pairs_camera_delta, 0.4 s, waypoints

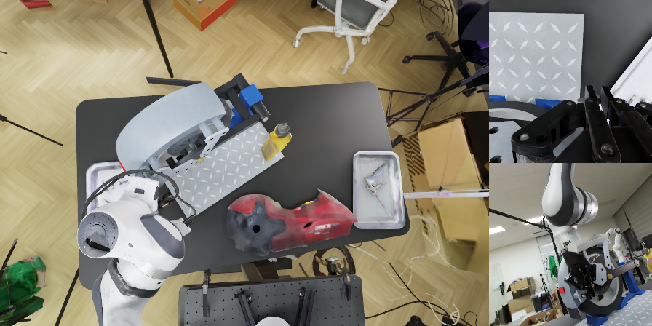R -255 128 704, -5 4 100, -84 54 -6, 13. Camera 904, 13 -17 -98

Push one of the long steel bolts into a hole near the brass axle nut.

position x=-6 y=-10 z=+0 rotation rx=+0.4 ry=-0.1 rz=+0.0 grip=-13
